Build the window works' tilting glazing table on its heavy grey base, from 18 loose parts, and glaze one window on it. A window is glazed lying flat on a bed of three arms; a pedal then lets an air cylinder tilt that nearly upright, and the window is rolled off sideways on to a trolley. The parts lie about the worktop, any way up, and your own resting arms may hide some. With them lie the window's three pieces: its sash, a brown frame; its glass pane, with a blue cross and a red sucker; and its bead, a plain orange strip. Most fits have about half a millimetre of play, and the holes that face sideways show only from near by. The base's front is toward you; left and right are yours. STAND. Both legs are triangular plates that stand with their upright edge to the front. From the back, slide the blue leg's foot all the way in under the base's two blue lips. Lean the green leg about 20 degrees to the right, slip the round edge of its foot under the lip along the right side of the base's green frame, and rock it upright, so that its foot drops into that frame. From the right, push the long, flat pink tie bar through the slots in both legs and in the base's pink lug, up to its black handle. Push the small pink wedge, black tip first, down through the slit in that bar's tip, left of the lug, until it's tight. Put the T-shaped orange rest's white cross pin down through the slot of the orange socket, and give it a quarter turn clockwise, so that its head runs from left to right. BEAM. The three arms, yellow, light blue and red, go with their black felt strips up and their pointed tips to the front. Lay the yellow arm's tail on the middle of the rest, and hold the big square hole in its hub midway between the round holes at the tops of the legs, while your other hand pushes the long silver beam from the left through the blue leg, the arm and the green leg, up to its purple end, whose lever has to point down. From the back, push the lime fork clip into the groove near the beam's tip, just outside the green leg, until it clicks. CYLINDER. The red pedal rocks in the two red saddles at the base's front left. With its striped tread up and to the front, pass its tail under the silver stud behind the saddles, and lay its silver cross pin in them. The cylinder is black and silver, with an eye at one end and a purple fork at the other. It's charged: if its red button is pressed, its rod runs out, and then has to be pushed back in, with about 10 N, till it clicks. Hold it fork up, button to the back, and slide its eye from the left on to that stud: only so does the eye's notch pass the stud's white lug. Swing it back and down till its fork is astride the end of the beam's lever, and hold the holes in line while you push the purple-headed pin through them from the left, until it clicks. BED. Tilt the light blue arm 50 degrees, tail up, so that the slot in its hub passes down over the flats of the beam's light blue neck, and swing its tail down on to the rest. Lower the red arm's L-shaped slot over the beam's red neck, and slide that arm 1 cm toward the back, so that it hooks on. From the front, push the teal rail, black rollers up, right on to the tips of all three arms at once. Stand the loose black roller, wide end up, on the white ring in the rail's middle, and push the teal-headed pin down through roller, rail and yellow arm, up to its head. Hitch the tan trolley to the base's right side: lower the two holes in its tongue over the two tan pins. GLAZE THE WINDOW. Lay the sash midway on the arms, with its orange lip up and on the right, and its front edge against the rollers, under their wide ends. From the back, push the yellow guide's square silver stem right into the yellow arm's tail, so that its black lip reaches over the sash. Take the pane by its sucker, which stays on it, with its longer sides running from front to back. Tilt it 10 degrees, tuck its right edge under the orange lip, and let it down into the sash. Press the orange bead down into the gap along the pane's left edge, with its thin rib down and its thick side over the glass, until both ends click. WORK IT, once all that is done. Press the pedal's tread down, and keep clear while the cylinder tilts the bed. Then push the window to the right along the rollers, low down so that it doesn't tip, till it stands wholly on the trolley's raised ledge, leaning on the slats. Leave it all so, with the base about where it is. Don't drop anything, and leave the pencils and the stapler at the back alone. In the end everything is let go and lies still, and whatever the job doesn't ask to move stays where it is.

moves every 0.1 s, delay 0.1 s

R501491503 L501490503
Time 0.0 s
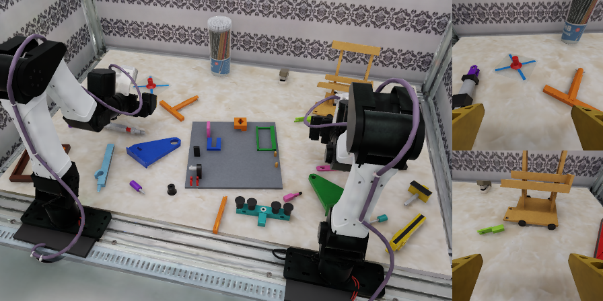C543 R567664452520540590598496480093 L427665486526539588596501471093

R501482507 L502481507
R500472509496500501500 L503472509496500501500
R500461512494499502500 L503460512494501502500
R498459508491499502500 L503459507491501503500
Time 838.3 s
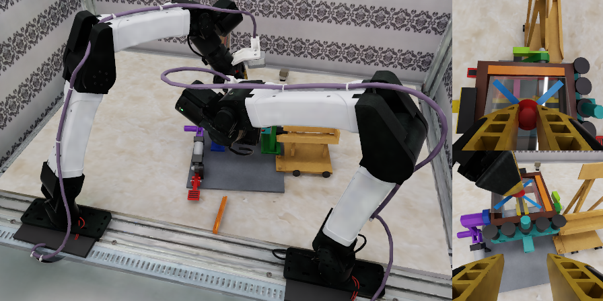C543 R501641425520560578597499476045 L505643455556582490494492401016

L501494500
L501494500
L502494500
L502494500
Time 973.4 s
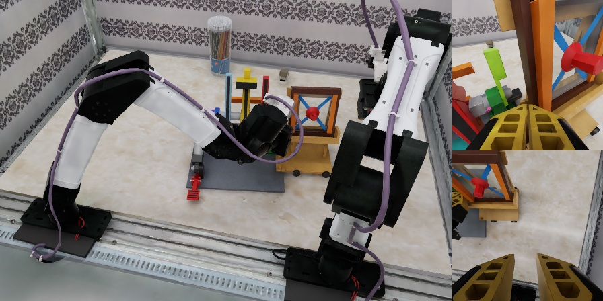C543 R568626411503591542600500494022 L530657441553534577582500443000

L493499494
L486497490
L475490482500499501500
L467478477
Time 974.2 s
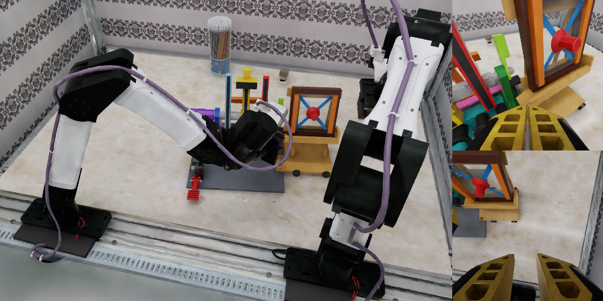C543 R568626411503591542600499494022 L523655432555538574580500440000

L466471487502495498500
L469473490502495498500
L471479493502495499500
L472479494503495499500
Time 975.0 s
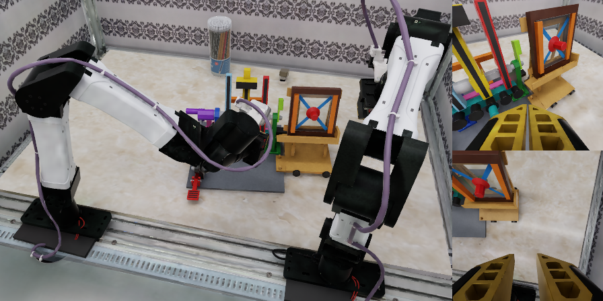C543 R568626411503591542600499494022 L512645421556537574580499440000

L476484499502495499500
L480487501502495499500
L482488503503496499500
L483490505503496499500
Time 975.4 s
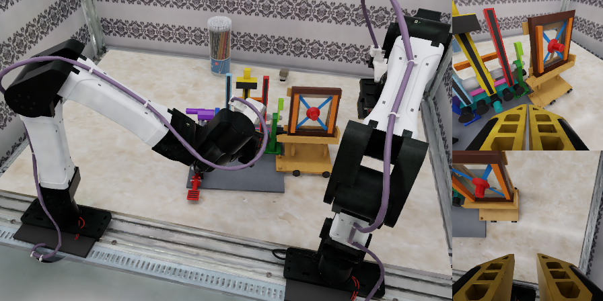C543 R568626411503591542600499494022 L510644420556537574580499440000

L484490505503496499500
L485488505503496499500
L486487505503496498500
L489488504503496498500
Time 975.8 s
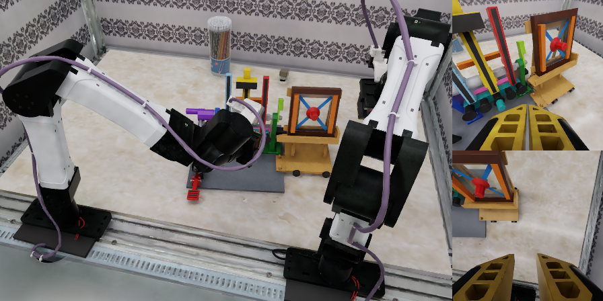C543 R568626411503591542600499494022 L508643420555537575581500441000

L493493503502497499500
L497499501
L498502500
L499502500
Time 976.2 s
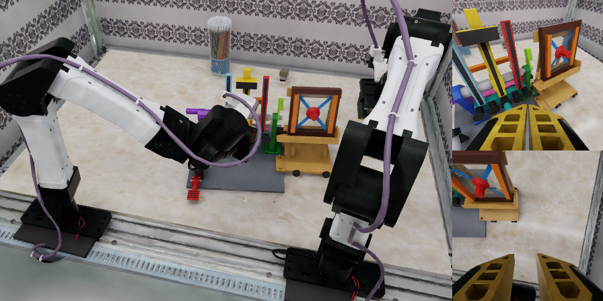C543 R568626411503591542600499494022 L506641421553534577583500444000

hold
hold
hold
hold
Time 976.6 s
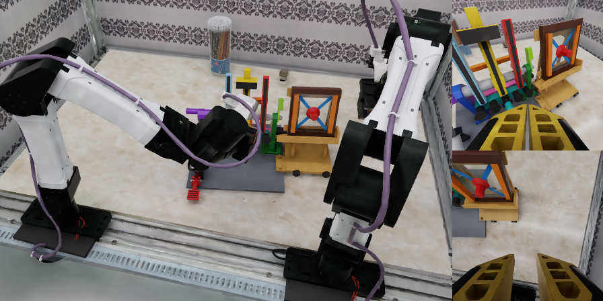C543 R568626411503591542600499494022 L506641421553535578583500444000

hold
hold
hold
hold
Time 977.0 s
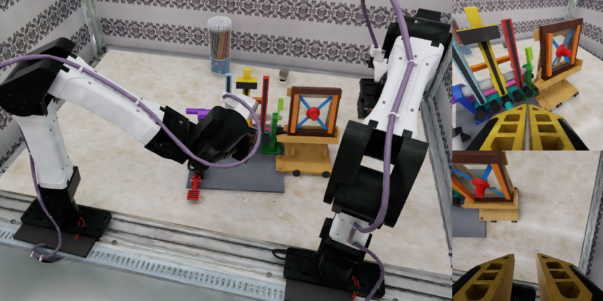C543 R568626411503591542600499494022 L506641421553535578583500444000

hold
hold
hold
hold
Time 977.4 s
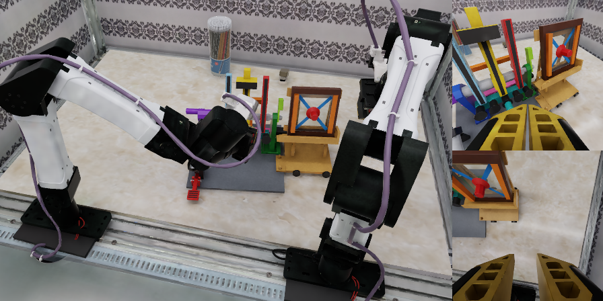C543 R568626411503591542600499494022 L506641421553535578583500444000

hold
hold
hold
hold
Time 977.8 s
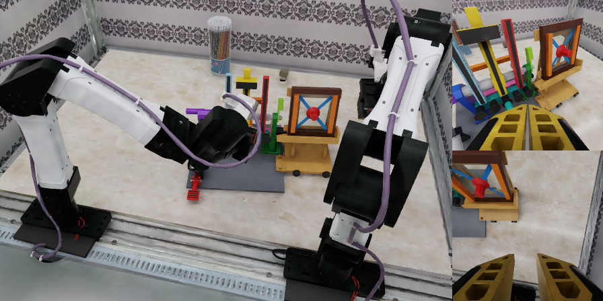C543 R568626411503591542600499494022 L506641421553535578583500444000

done
